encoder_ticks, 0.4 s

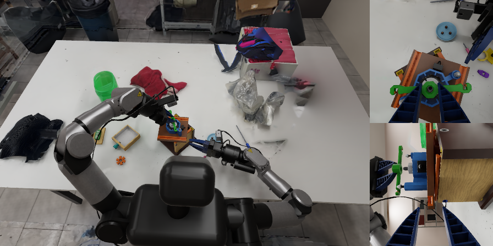R joints -19 -67 27 -116 22 -34 82, 359 -39 132, 29 96 0, 0 0 -100, 35. L joints 29 155 44 -89 -11 -53 -36, 437 63 224, 19 -56 -81, -95 -32 0, 24. Camera -130 -32 1051, 55 3 -83, 5 -100 0
1827,1290,2352,728,2301,1662,2980,35,2373,3815,2552,1033,1918,1445,1639,24

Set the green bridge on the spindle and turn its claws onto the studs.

1827,1290,2352,728,2301,1662,2980,35,2380,3800,2557,1023,1922,1456,1654,0
